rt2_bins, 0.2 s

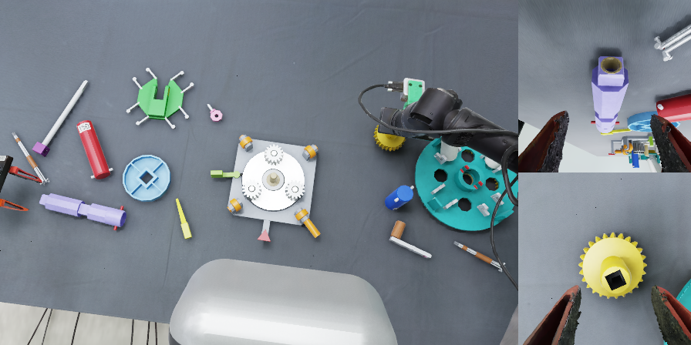R 539 -233 85, 25 -2 -97, -6 -100 0, 47. L 323 517 73, -8 -57 -81, 99 -13 -1, 55. Camera 159 23 1027, 26 3 -96, 10 -99 0

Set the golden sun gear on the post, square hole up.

0 128 128 128 128 128 128 109 127 128 125 128 128 128 81
